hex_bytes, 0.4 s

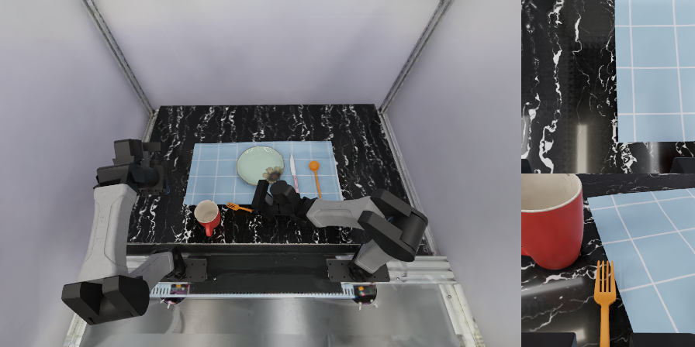R -32 814 318, -82 53 24, 26 -3 96, 6. L -329 680 336, -1 87 49, 100 1 0, 30. Camera 853, -1 86 51, 100 1 0

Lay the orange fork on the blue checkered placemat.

9CE9BBAFF2A06E3B49FFF800800800800800800929
